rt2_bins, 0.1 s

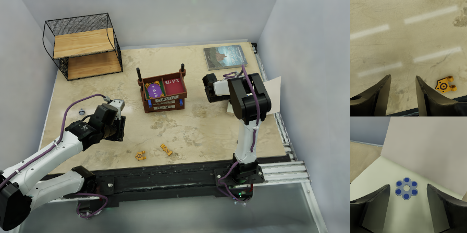R 362 -402 71, 20 -97 -14, -98 -20 3, 59. L 202 185 93, 54 -15 -83, -26 -96 0, 40. Camera -166 -35 902, 47 -3 -88, -8 -100 -1

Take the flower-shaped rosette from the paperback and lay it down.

0 129 126 126 128 127 128 83 128 128 128 128 128 128 140
